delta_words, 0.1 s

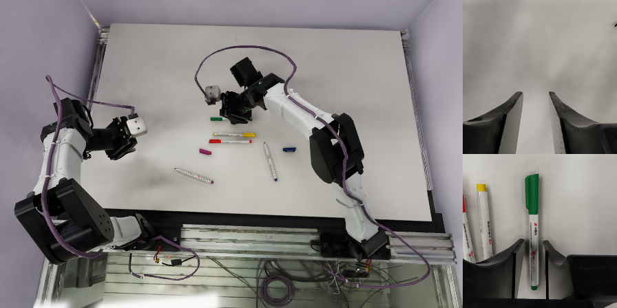R -2 862 393, -57 82 1, 2 0 100, 21. L -310 797 280, 49 81 33, 44 10 -89, 33. Camera 880, -1 96 30, 100 1 0

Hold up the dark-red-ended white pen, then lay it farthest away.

R right 1 up 25 near 2 tipright 1 open 1 L right 2 up 1 near 1 tipright 1 open 1
